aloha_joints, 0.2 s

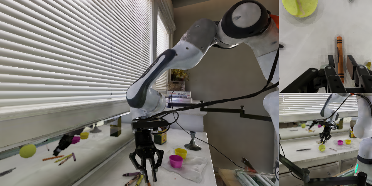R joints -2 21 -7 -123 38 115 33, 472 55 29, -27 57 -78, 91 41 -1, 26. Camera 425 517 330, 19 -98 -2, -98 -19 1
[-0.027, 0.371, -0.117, -2.149, 0.665, 2.004, 0.568, 0.30]

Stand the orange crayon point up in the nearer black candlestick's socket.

[-0.018, 0.390, -0.112, -2.157, 0.673, 2.052, 0.560, 0.30]
